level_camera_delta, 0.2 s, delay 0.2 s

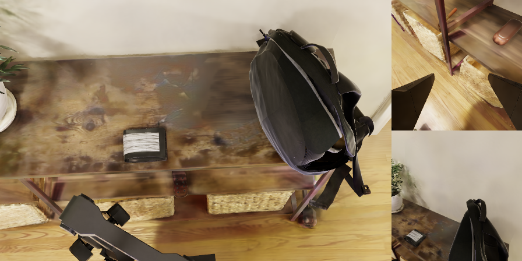R -310 1452 324, -52 69 51, 69 -1 72, 86. Camera 1530, 0 92 40, 100 0 0

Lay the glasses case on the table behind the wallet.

R495507520499508503499
